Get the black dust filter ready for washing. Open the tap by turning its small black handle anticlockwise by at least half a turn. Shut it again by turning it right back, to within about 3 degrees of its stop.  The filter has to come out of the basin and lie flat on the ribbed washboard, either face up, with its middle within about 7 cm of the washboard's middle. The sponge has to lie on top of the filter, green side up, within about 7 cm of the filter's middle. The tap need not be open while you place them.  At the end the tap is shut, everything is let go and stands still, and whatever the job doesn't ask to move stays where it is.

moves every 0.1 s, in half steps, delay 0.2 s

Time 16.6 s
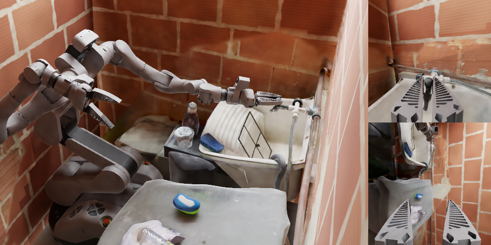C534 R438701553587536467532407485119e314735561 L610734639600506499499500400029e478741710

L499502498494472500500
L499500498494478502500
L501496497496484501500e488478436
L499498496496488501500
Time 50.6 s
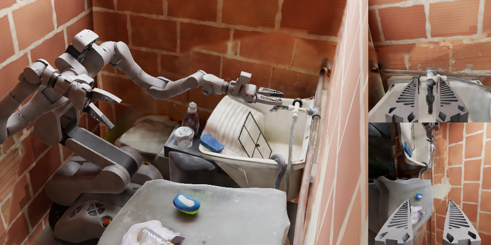C534 R438701553587536467532407485119e314735561 L611734639598506479478505402061e470754712

L497498492490462502500
L497496492490460502500
L497496491492466501495
L496494489494470500495
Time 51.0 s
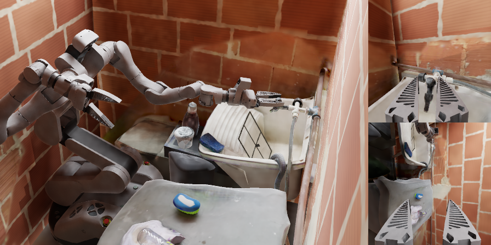C534 R438701553587536467532407485119e314735561 L611735641600506508508499400061e469750695

L499494496496484499495
L500492494497496499495
L501498504498498501495
L501500504498498501495
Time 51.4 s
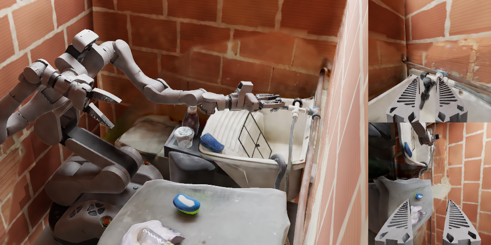C534 R438701553587536467532407485119e314735561 L610734639598506519520496402052e470742684

L499500504500498500495
L499502504500500500495
L501502504500500500495
L501504502501500502495
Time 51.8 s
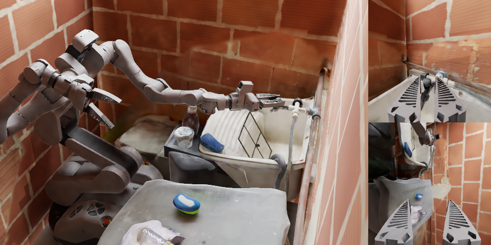C534 R438701553587536467532407485119e314735561 L610734639598506520520495402045e471742684

L500504500501500502495
L500500500500500500495
L500500500500500500495
L500500500500500500495
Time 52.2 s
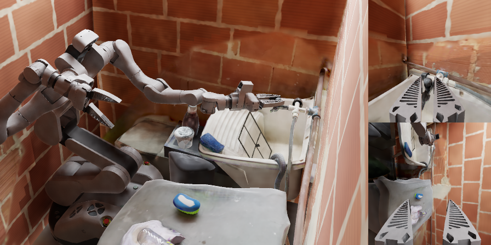C534 R438701553587536467532407485119e314735561 L611734639598507520520496402036e471742684

L500500500500500500495
L500500500500500500495
L500500500500500500495
L500500500500500500495
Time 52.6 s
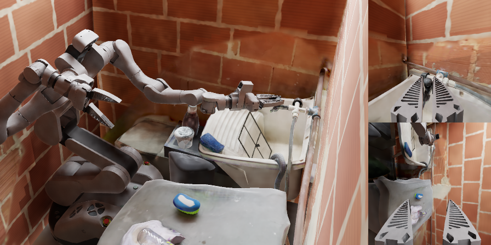C534 R438701553587536467532407485119e314735561 L611734640598507520520496402029e471742684

L499500498500500500495
L499500498500500500495
L499500498500504500509
L499500498500506500500
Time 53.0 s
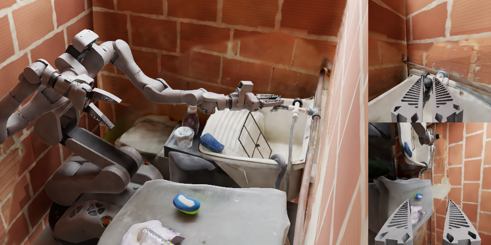C534 R438701553587536467532407485119e314735561 L611734640598507520520496402029e470743685

L499500498502512499500
L499500496504516499500
L497500497504522499500
L497502497504524501500
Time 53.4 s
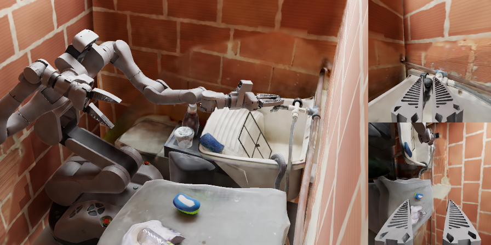C534 R438701553587536467532407485119e314735561 L611734639599507513514497401029e470747689

L497502497506528500500
L497502497506532500500
L497502497506534500500
L495502498506534500500
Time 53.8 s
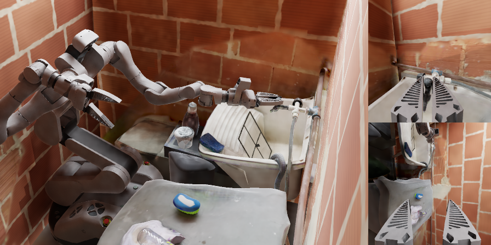C534 R438701553587536467532407485119e314735561 L611734639600506495495500400029e469753700

L495502498508534499500
L497502499508534499500
L497502499506534500500
L496502499506534500500
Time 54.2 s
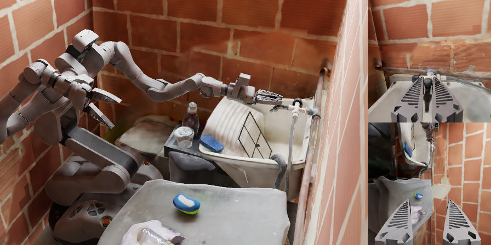C534 R438701553587536467532407485119e314735561 L610734638596507472471505404029e469755715

L496502499508534499500
L496502499508532499500
L498502501507532502500
L498502501507534502500
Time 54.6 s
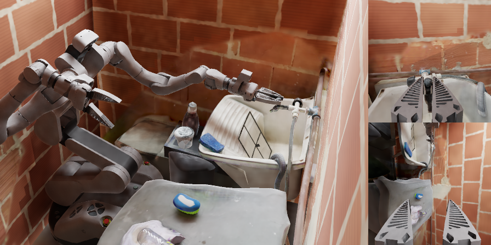C534 R438701553587536467532407485119e314735561 L610734637587508451450509414029e471750728

L498502501506534500500
L498502501506532500500
L498502501506532500500
L500500500508532499500
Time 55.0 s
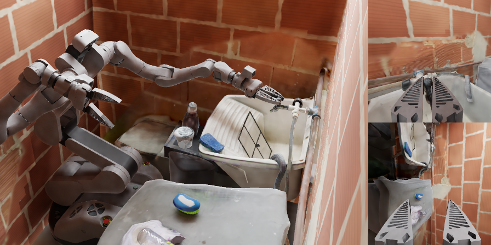C534 R438701553587536467532407485119e314735561 L610734636573511432431512428028e475741735

L500500500506528500500
L502498499506524500500
L502498499504518501500
L504496499504512499500
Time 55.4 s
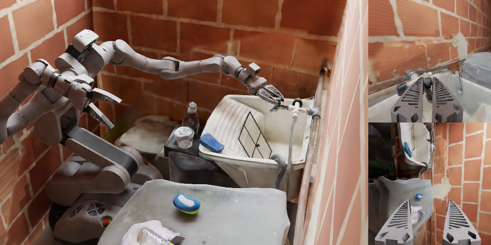C534 R438701553587536467532407485119e314735561 L609735636557514419418514445029e479731735

L504496499502506499532
L504496499502500499532
L499498498502500499519
L497504499
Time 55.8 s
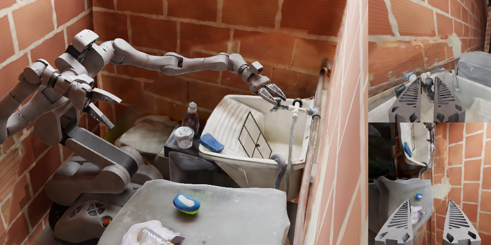C534 R438701553587536467532407485119e314735561 L610734635553515416415515449058e482725733

L498506501
L498506501
L497504499
hold
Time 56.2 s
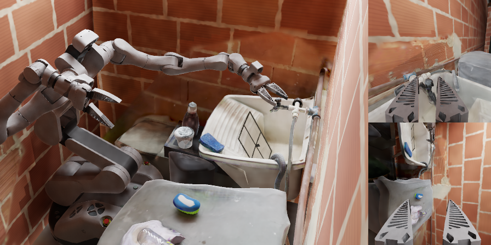C534 R438701553587536467532407485119e314735561 L610734635553515416415515449060e482725733

hold
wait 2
L479474535500500500494
L456448571500500500494
L467462556
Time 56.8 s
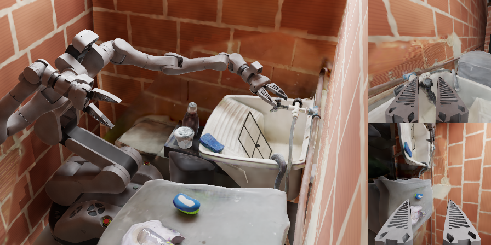C534 R438701553587536467532407485119e314735561 L608733637552515416415515450059e481725735

L488498521
hold
hold
hold
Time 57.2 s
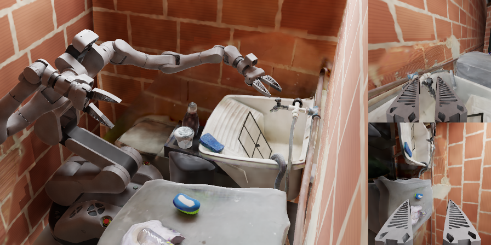C534 R438701553587536467532407485119e314735561 L604728644553516417415516449054e477727742

hold
L492508501506502498500
L486518503516502496500
L482524504521502494500
L485518505518502496500
L485520505518502496500
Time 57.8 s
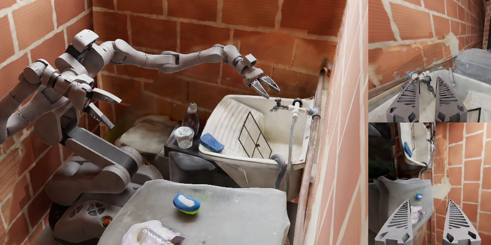C534 R438701553587536467532407485119e314735561 L602731644552521417415521452054e477727744

L482524504519502495500
L482524504521504493500
L485522505517504494500
L485518505517502494500
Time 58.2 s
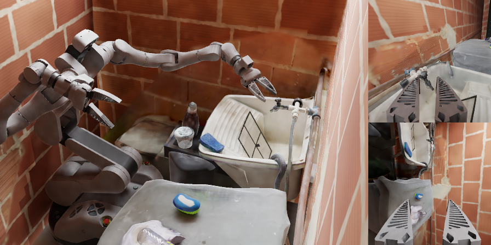C534 R438701553587536467532407485119e314735561 L598736644551530419415530457054e476725746

L484520504519502495500
L482524504521502494500
L487516505517502494500
L485516505517502494500
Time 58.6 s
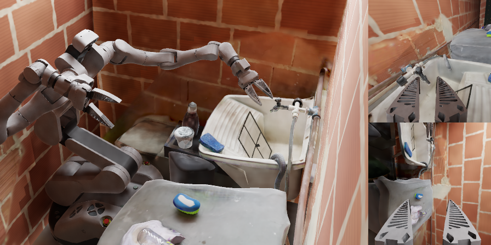C534 R438701553587536467532407485119e314735561 L595741645551538423415538463054e475724748

L485520505519502495500
L482520504521502494500
L487514505517502494500
L487514505517502494495
